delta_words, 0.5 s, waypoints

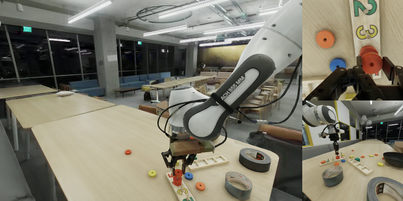R 103 429 503, 0 100 0, -99 0 -16, 36. Camera 500, 0 25 97, 100 2 0

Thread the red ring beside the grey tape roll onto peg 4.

R down 14 away 1 tipaway 0 close 35
